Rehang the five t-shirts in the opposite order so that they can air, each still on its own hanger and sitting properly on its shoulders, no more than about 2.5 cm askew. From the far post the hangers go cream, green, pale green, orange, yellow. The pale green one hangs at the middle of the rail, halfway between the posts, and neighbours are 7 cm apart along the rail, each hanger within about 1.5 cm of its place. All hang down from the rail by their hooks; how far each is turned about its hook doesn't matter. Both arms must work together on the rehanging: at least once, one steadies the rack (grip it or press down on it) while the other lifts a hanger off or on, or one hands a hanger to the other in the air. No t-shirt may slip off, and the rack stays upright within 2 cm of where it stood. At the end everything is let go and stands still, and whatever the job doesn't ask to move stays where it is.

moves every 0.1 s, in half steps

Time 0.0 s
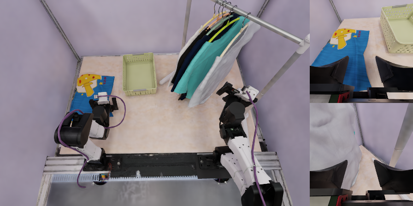C562 R594673363549491587586525455092 L420723379483517597598512515092

R496478498500500497460
R492456497502500496460
R486422494503502492460
R482386492506502489474
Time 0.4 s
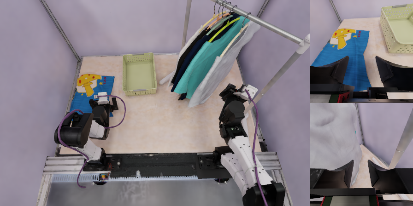C562 R592670364547492588587522456044 L420723379483517597598512515092

R482358486508504485478
R484352479507506483489
R486354472502508482500
R486358467500510482500
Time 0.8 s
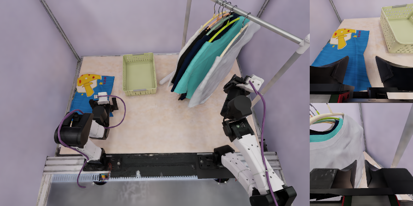C562 R587647361545483588589521459028 L420723379483517597598512515092

R485364465497512481500
R482370465495512480500
R479374470494512478500
R480374475496514477500
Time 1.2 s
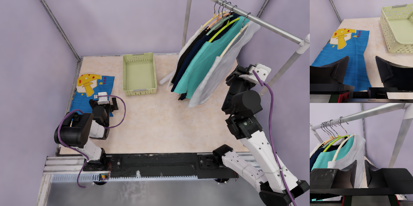C562 R582626357544478587590515458028 L420723379483517597598512515092

R475372493497514479500
R471372510500516479500
R467382529502514482500
R467396541504512483500
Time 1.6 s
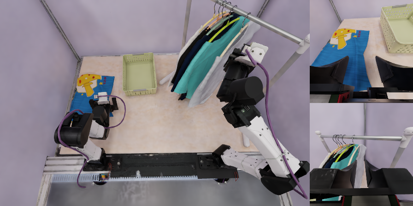C562 R575609361545475586589505455028 L420723379483517597598512515092

R474414537505510485500
R478424530506508489500
R491444511507504493500
R503452495508502500500
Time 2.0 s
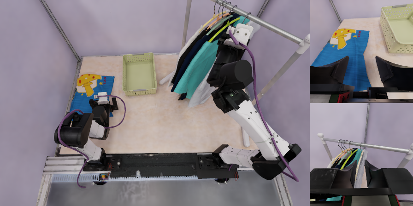C562 R569603369546472584587497451028 L420723379483517597598512515092

R508466485507500502500
R506470486507500502500
R505474488507500502500
R506476489507500502500
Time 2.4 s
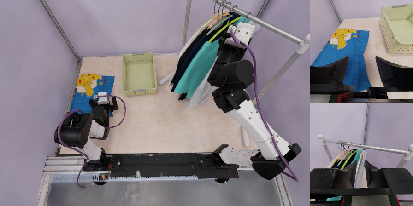C562 R570601369546471584587497451028 L420723379483517597598512515092

R505478490505500503500
R503486492
R502492496
hold
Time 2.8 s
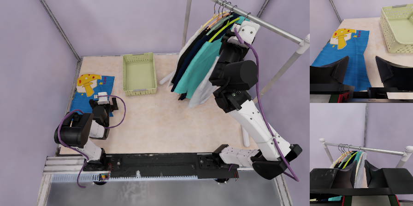C562 R570598367547470583587500451028 L420723379483517597598512515092

hold
hold
R499504501
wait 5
R503508521496504498500
R508514542493508495500
R516522566490512495500
R520526579489514494500
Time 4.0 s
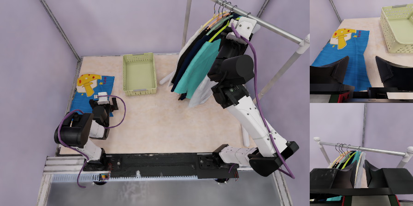C562 R572600372551472581584496446028 L420723379483517597598512515092

R513520563492508497500
R511514554
R513506545500498500500
R516500539
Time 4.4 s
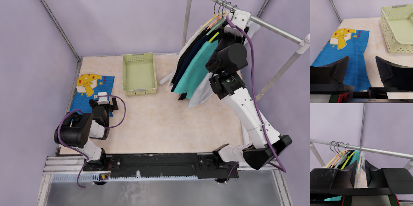C562 R575603380555474580581492442028 L420723379483517597598512515092

R513502539
R508506536501494501500
R508504533501494501500
R507502529503494503500
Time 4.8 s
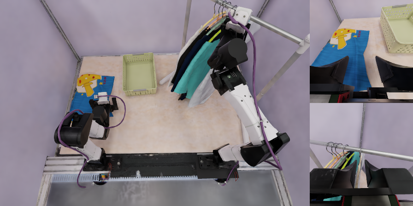C562 R577604384555475580581492442028 L420723379483517597598512515092

R506500524503494503500
R506500524503494503500
R507502526503494503500
R509500525503494503500
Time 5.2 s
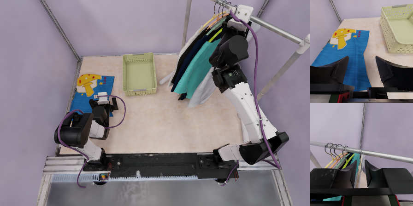C562 R579604387554475580581492442028 L420723379483517597598512515092

R505502520503494503500
R501500516503494503500
R498500510503496503500
R500498508
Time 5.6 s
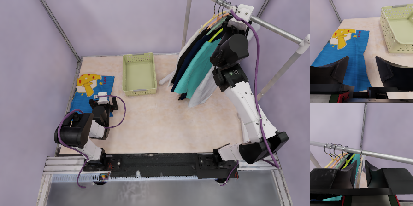C562 R579604388554475581582492443028 L420723379483517597598512515092

R500498508
R500498508
R501498507
R501500504
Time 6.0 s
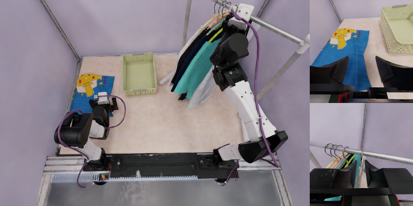C562 R579604389553475581582493444028 L420723379483517597598512515092

hold
hold
R500500500501498499472
R501500499501500499472
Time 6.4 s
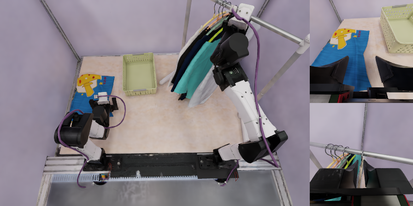C562 R579604389553475581583493444012 L420723379483517597598512515092

R501500499500500500482
R501500499500500500495
R501500499500500500495
R501500499500500500495
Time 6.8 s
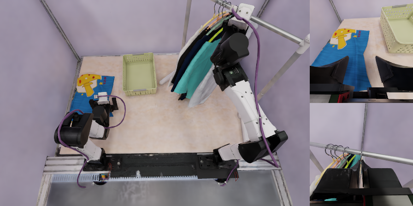C562 R579604389553474581583493444006 L420723379483517597598512515092

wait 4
R497498503500506500495
R493496507500512500495
R487494512500518500495
R485492516500524500495
R482494516501526499495
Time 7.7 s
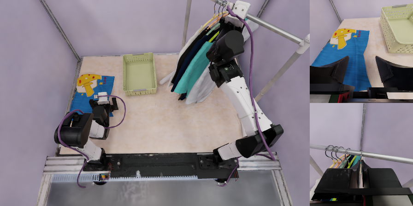C562 R577604392558474578579493439006 L420723379483517597598512515092

R485492510501530499495
R488492508501532499495
R490494507500532500495
R493494498501524501495
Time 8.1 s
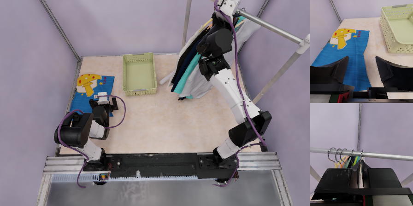C562 R574604396566473570571493430006 L420723379483517597598512515092

R495494494500520503495
R495496494499520501495
R492496500499520501495
R487498504500518500495
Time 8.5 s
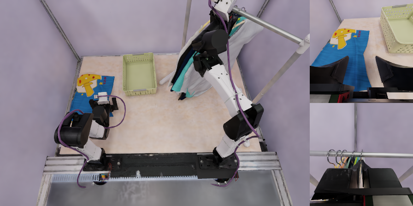C562 R574604397573473563564494424006 L420723379483517597598512515092

R486500502500518500495
R487500501499516501495
R489500497497512500495
R492500494496508498495
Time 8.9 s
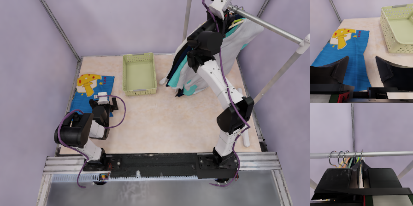C562 R573604398577473558559495419005 L420723379483517597598512515092

R493500493496504498495
R495500494
R492498497
R490500498
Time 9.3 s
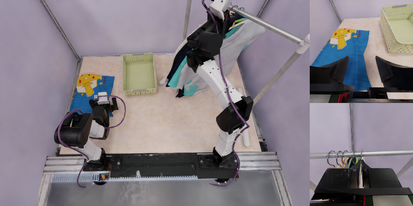C562 R573604397578473556557495418005 L420723379483517597598512515092

R492500500
R493498501
R496498501
hold
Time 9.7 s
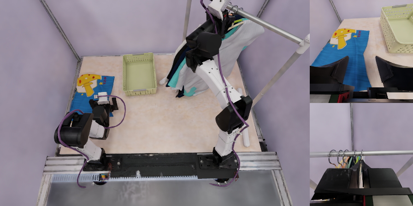C562 R572604397578474557557494418005 L420723379483517597598512515092

R499498501500498500514
R499498501500498500513
R499498501500500500512
hold
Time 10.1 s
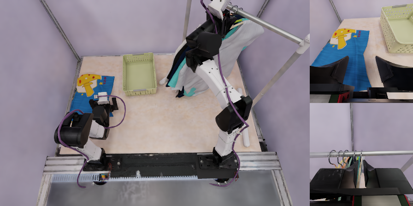C562 R572603397578474557557494418017 L420723379483517597598512515092

hold
R498506504
R497508505
R481506493
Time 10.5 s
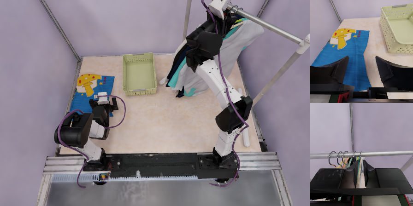C562 R572603397578474557557495418017 L420723379483517597598512515092

R466504480
R438500472499494496500
R425492467502490496500
R452492470503494497500
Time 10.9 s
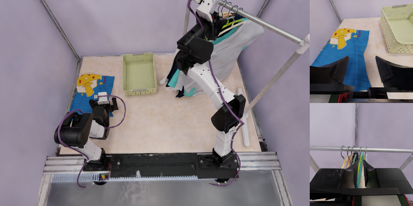C562 R561603395574472562562492422017 L420723379483517597598512515092

R453486486506486495500
R449486500508478488500
R457488506506478489500
R456492526508472485500
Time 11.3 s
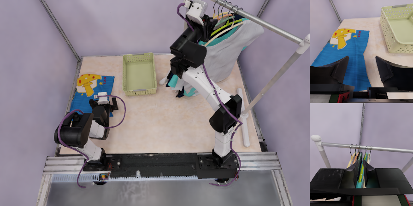C562 R554604395568469566567491427017 L420723379483517597598512515092

R467486535512468487500
R483482529513472491500
R498482531512478495500
R515484532510484499500
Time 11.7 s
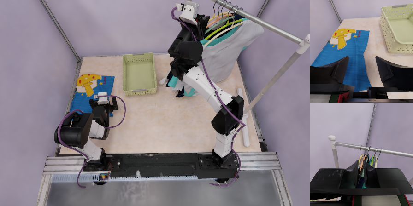C562 R547604401555463574576487437017 L420723379483517597598512515092

R525488534507488499500
R525490528507490499500
R518488514507492502500
R517488507505494503500
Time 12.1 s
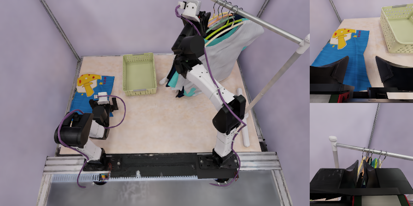C562 R549604406552461576578486440017 L420723379483517597598512515092

R521488505505496503500
R527488506505498503500
R532486506507500505500
R529486506505500506500
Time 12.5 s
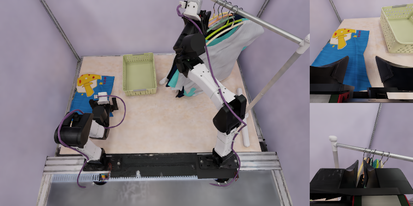C562 R550605408550461577579485441017 L420723379483517597598512515092

R527486503505500506500
R523484498505500506500
R520482495508502506500
R517482492508502506500
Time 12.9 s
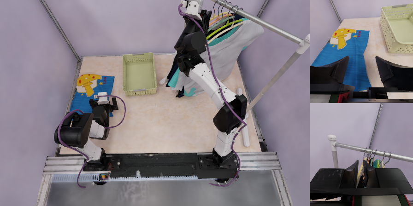C562 R551605409550461577579485441017 L420723379483517597598512515092

R519482491508502506500
R517484492508502506500
R517484492508502506500
R517486492505502506500
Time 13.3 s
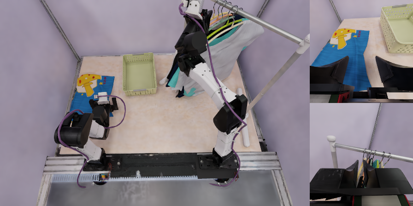C562 R552605409551461577579485441017 L420723379483517597598512515092

R513486494505500506500
R509488492505500506500
R505492493
R503492492
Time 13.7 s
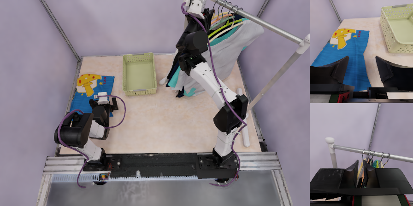C562 R552604409551460576579488440017 L420723379483517597598512515092

R502494493
R503494495
R503494495
R503494495
R503496495
R503496495
R502496496
hold
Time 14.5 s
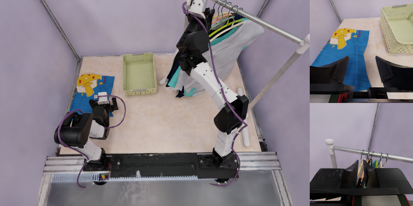C562 R553603409552460576579489440017 L420723379483517597598512515092

hold
R500504500
R500504500
R500504500
R501504501
R501504501
R505508506
R509510513499502499500
R508510512
R510510518
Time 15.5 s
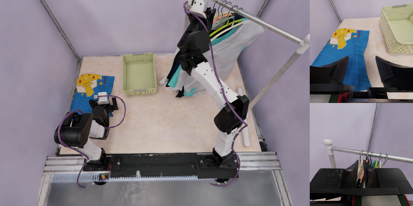C562 R554603409553460575579490439017 L420723379483517597598512515092

R507512520
R504512523
R506512527497500497500
R503512530
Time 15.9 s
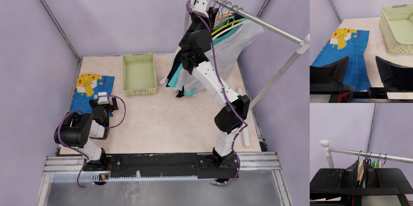C562 R556602409554460574578492438017 L420723379483517597598512515092

R502514533496500496500
R498518534495500494500
R492524534493500493500
R492526534493500493500
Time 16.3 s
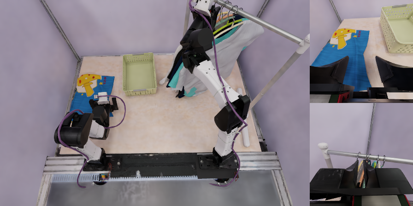C562 R558601409555460573578494438017 L420723379483517597598512515092

R491526532492498491500
R491526532492498491500
R491526532492498491500
R490526531492500494500
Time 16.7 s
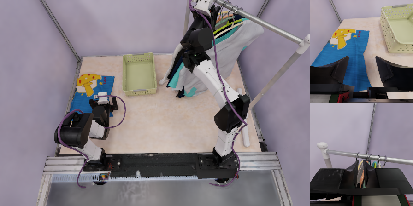C562 R558602411555459573578492438017 L420723379483517597598512515092

R487524525492498494500
R487512512496498496500
R490500501
R495494494
